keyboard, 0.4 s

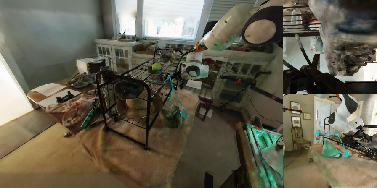R 201 377 901, -75 38 54, -59 -1 -81, 89. Camera 591, 1 52 85, 100 -2 0

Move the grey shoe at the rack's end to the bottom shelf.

> d36 r16 s26
